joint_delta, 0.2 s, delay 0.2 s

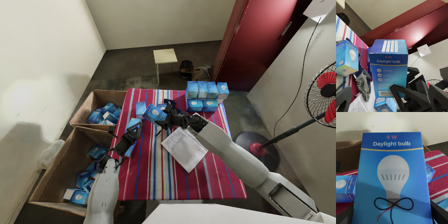R joints -16 -26 45 99 -21 -19 24, 524 111 219, 38 87 -32, 92 -40 0, 66. L joints -29 8 9 -117 70 29 15, 453 215 241, 88 -47 -5, -18 -42 89, 89. Torso joints -161. Base. Head 0 57. Camera 160 62 830, 54 0 -84, 0 -100 0

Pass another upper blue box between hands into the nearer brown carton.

R501504500501500500496497 L502498495501497499504501 B500500500
